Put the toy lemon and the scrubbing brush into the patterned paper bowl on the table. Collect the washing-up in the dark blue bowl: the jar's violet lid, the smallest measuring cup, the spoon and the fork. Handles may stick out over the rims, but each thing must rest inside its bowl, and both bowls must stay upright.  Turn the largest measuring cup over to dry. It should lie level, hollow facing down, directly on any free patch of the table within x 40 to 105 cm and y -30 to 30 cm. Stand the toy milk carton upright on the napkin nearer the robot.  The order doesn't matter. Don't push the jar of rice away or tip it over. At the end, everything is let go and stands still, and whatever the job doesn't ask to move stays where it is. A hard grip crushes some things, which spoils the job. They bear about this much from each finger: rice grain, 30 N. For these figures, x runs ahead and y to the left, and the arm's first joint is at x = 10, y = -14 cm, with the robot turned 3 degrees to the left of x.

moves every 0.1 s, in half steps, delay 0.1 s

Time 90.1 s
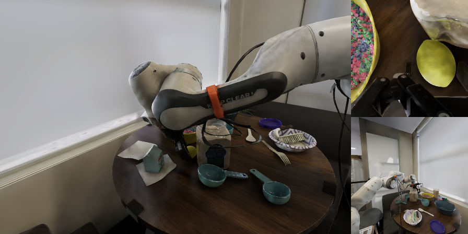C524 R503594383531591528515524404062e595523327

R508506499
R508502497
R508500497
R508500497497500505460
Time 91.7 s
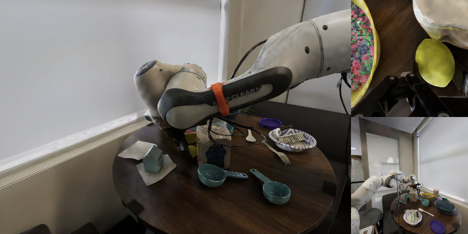C524 R504594384528592527515524404047e598520327

R493468485
R489450480
R483424485502500502490
R480406491505500505490
R481392497508500509490
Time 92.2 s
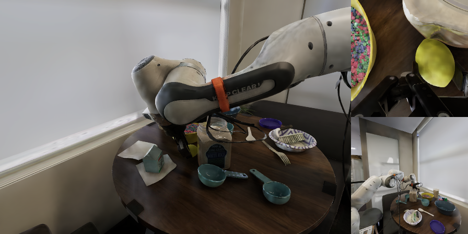C524 R503589380528592526514523404047e598519326

R484384501508500511490
R488408504508500509490
R491436506505500505490
R493464507
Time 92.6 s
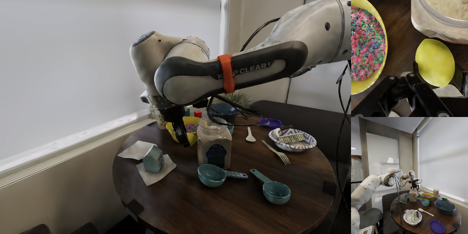C524 R502577380524593527513525404047e600516325

R491480508
R489484508
R489484508
R489482508
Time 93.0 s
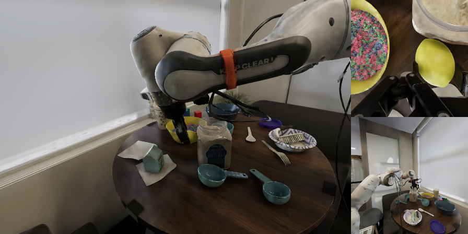C524 R503576379525593527512525404047e600516325

R487484508
R487486508
R489488508
R493492505
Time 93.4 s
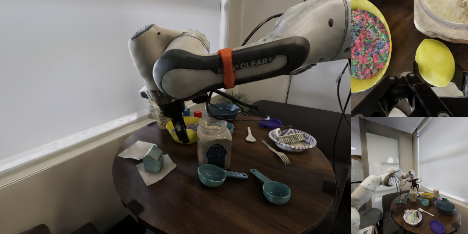C524 R502574380524593528512526404047e599517324

R497496505
hold
hold
hold
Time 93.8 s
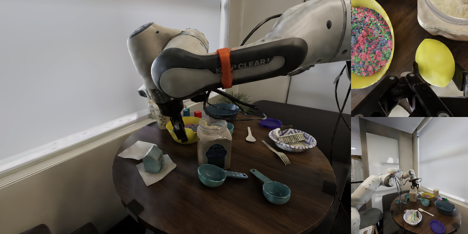C524 R501574380524593529513526404047e598518325

hold
hold
R509456515502504510490
R517414528501508518490
R527378540500512524490
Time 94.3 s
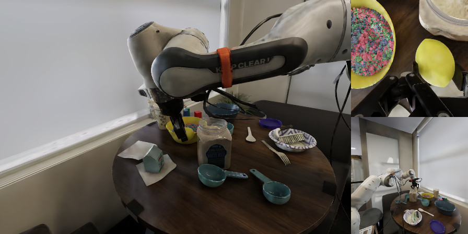C524 R501572381523593529512527404047e599517325

R534360545497514529490
R548386543492514526490
R560418543489514518490
R563452536488512512490
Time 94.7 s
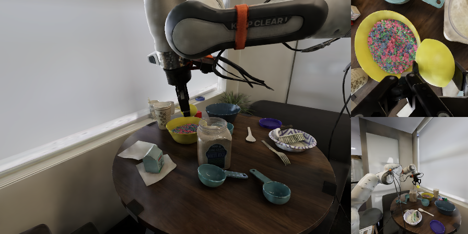C524 R507551391513595528501528404047e606510327

R572478533487510506490
R582492529486510502490
R589496526484510503490
R597502512487510504490
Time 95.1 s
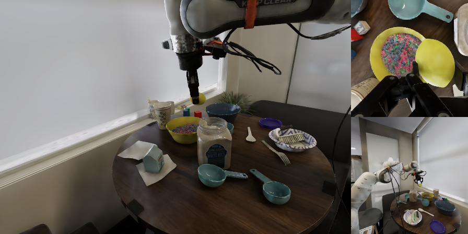C524 R516547398512597522495523403047e613505329

R606506501487508504490
R604510491489508506490
R606518479491506508490
R607526470493506509490
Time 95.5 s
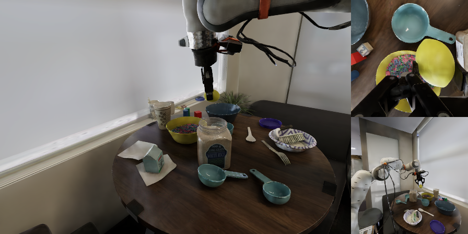C524 R530547401513598516490518402047e622498328

R610532464496504511490
R585528464495502509490
R587528461496502511490
R589530461496504511490
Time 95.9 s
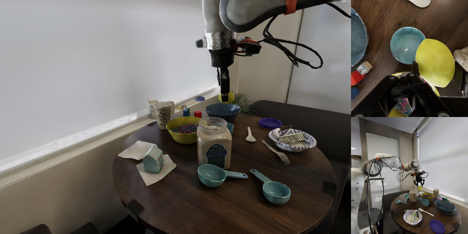C524 R541549400512598514488516402047e632491324

R599534463498504511490
R580528469498502511490
R582528466498502511490
R585528464498504512490
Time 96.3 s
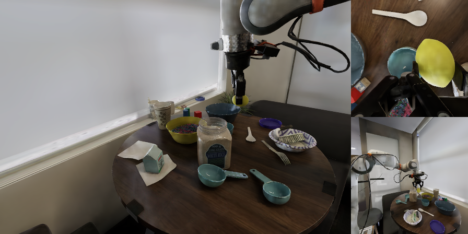C524 R554553397511599512485514402047e644486318

R593530464498504512490
R574526468498502512490
R578526467498502512490
R582528466498504512490
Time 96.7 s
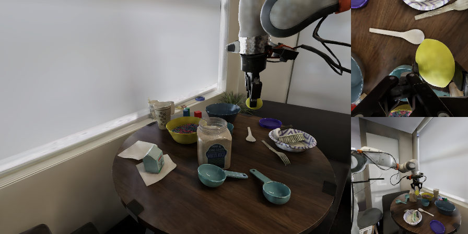C524 R565555395509599511483512402047e653484313

R591532465498504512490
R570526470500502512490
R572530468500502512490
R573534466500504512490
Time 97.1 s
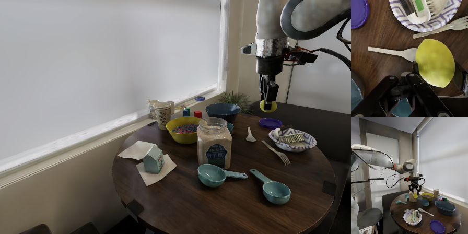C524 R575558394508599509481510402047e661483308

R583542462500504512490
R564534467500504512490
R563540465502502512490
R565546465502502512490
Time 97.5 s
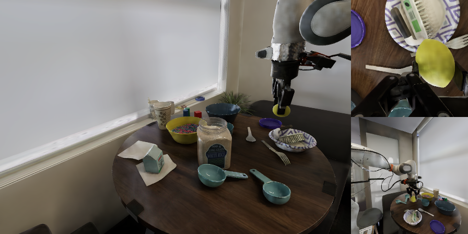C524 R587563391506600507478508403047e670483303

R571556462502504512490
R573568464502504512490
R566572467502504512490
R552562471504502510490
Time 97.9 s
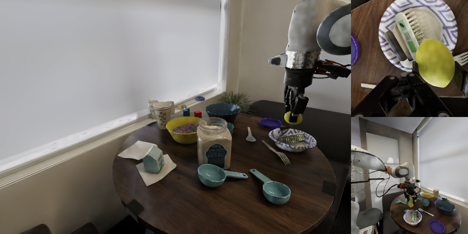C524 R595569388504600506476506403047e676484299

R533560476503500508490
R519554483505500507490
R512550488505500507490
R509540492507500505490
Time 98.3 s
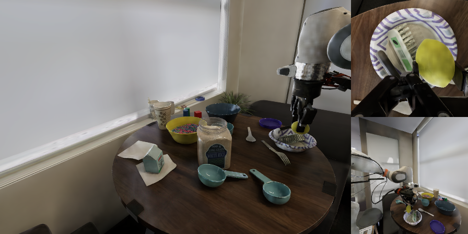C524 R600578385502600504475505403047e679485296

R507534495507500505490
R508530497507500505490
R508528499507500503490
R508528499507500503490
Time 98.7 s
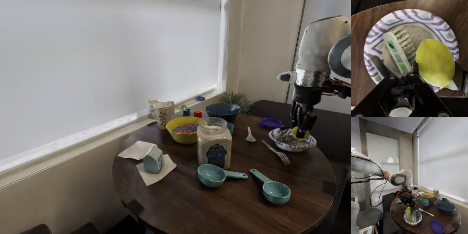C524 R600582384501600505475505403047e679485296

R506524501507500503490
R506524501507500503490
R507526503
R507522503
